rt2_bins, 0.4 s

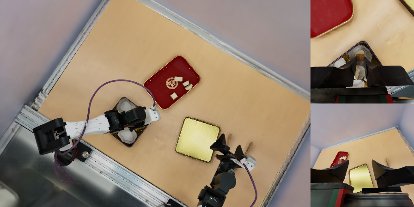R 361 -277 235, 98 6 -20, -2 -94 -34, 81. L 259 91 41, 40 -35 -85, -65 -76 0, 26. Camera 183 -42 1485, 12 8 -99, 52 -85 0

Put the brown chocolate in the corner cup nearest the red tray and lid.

0 128 128 128 128 128 128 0 128 128 128 128 128 128 212
